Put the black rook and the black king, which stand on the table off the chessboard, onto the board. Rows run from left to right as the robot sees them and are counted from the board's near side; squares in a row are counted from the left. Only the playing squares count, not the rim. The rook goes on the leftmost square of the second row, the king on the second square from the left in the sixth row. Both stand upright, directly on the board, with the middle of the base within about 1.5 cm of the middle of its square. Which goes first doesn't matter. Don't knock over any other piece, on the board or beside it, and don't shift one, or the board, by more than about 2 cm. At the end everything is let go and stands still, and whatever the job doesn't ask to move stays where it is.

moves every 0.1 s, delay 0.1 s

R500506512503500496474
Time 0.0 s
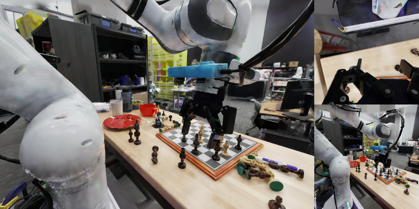C514 R523541330474595483452503588083e431446301

R500512524505500493474
R499518537507500491475
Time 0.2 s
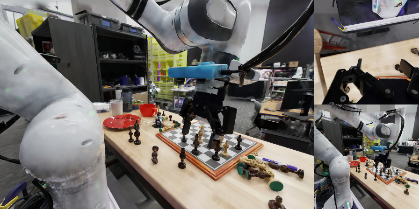C514 R523542331476596484452503588076e431446301

R495520544507501490488
R494519544506501490500
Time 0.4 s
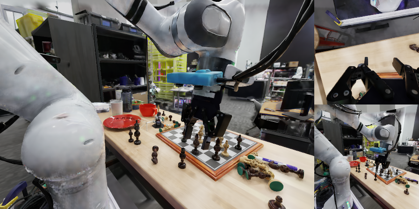C514 R524545336480597487451502587058e431446301

R493518544506502490500
R493517544507502490500
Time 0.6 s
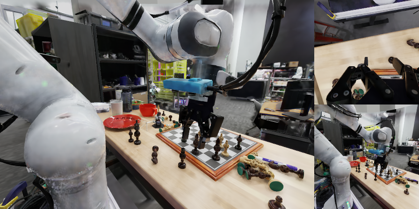C514 R524549343484598489451502587058e431446301

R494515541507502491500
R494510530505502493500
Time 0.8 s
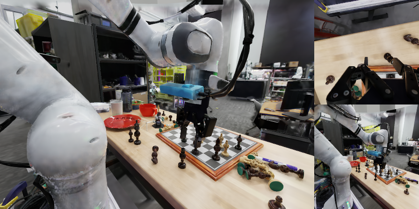C514 R524552349489599492451502587058e432446301

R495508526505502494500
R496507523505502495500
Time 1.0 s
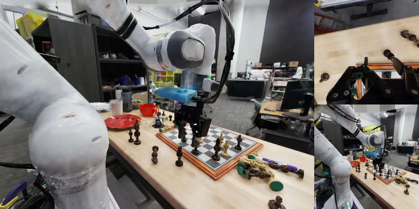C514 R523554354492599493451502587058e432446301

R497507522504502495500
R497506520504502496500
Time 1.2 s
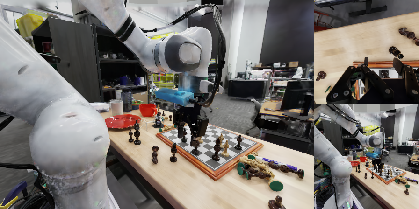C514 R523556357494600495451501587058e432446301

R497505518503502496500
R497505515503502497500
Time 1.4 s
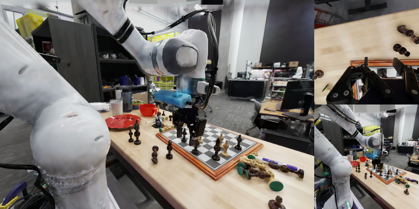C514 R523557359496600497450501587058e432446300

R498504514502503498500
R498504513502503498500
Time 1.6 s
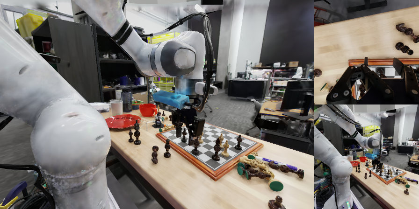C514 R523557361498600498450501587058e432446300

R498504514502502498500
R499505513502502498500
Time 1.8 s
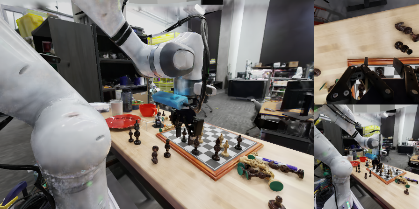C514 R523558362499600498451501587058e432446301

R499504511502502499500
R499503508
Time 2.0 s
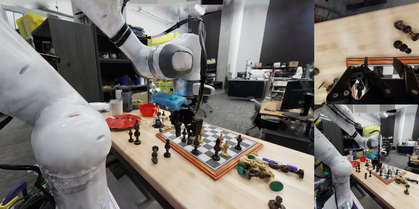C514 R523558363500600499450501587058e432446301

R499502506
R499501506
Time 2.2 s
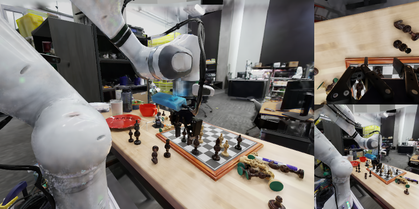C514 R523559364500600499450501587058e433446301

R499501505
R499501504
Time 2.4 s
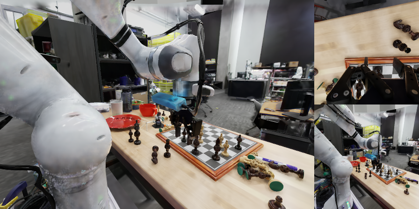C514 R523559364500600500451500587058e433445301

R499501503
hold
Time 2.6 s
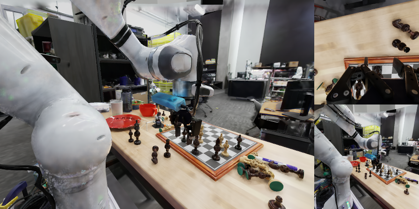C514 R523559365500600500452500588058e433445301

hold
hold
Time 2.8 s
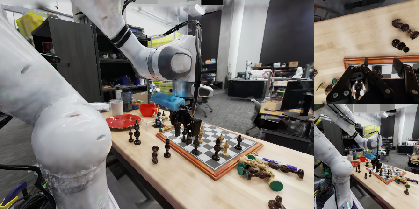C514 R523559365500600500452500588058e433445301

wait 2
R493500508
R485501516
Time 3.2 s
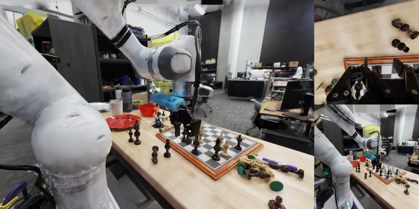C514 R522559365500600500452500588058e433445301

R477502525
R471503531
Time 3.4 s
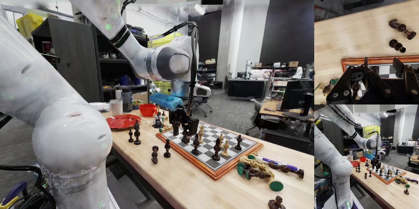C514 R520559368500600500452499588058e433445301

R478502523
R481505520
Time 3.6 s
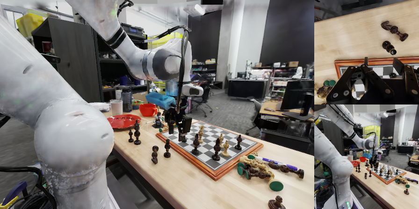C514 R516560373500600500452500588058e433445301

R484508516
R485510515
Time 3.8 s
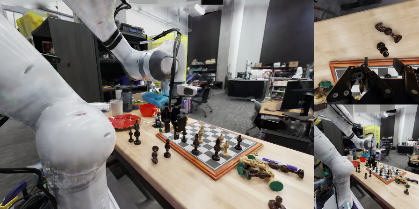C514 R513560376500600500452500588058e433445301

R490514510
R495516506
